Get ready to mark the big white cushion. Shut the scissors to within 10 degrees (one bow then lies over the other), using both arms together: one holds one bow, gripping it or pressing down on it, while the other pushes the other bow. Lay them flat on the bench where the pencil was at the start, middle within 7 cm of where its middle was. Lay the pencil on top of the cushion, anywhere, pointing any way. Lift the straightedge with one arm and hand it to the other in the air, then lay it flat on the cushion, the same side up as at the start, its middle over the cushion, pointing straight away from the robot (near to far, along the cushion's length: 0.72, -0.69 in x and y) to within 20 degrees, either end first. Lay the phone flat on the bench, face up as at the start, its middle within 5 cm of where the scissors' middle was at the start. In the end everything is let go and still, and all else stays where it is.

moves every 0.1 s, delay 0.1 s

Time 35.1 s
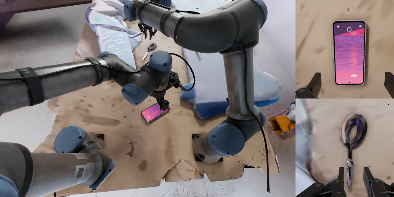C563 R497662449500600499592500462030 L508663326500600500555500416088

R500498500
hold
hold
hold
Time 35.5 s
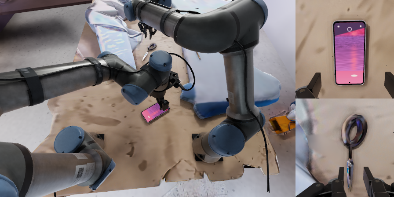C563 R497661449500600500592500462030 L508663326500600500555500416088

hold
hold
hold
hold
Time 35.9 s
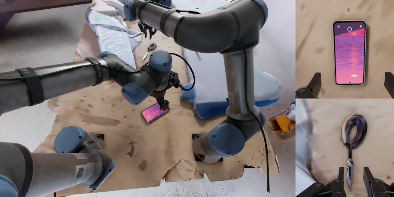C563 R497661449500600500592500462030 L508663326500600500555500416088

hold
hold
hold
hold
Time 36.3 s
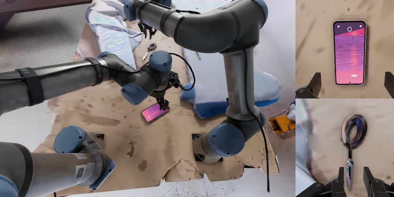C563 R497661449500600500592500462030 L508663326500600500555500416088

hold
hold
hold
hold
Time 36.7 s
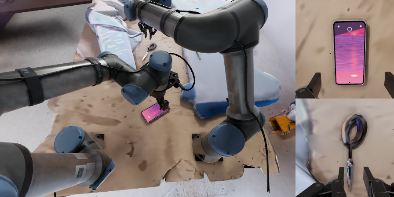C563 R497661449500600500592500462030 L508663326500600500555500416088

done
